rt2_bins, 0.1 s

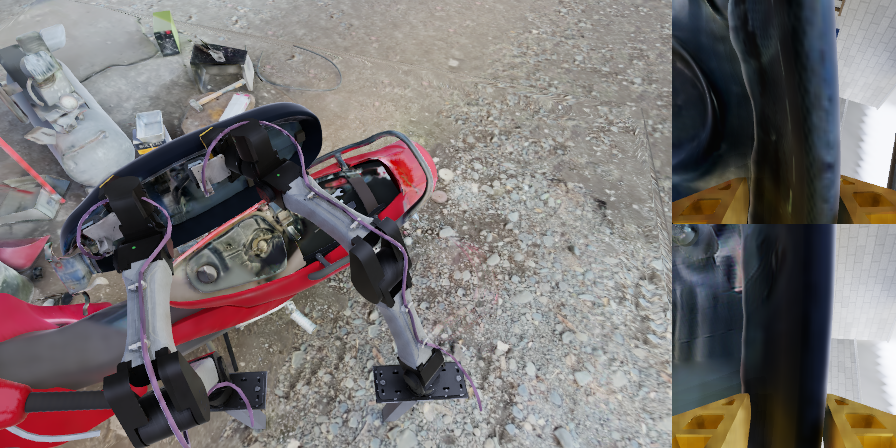R 454 230 918, 61 76 -21, 17 13 98, 30. L 346 400 900, 76 59 -27, 4 37 93, 35. Camera -171 -18 1530, 55 -4 -83, -5 -100 1

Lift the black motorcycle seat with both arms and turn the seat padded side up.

0 128 128 124 128 129 128 255 128 128 124 128 129 128 255
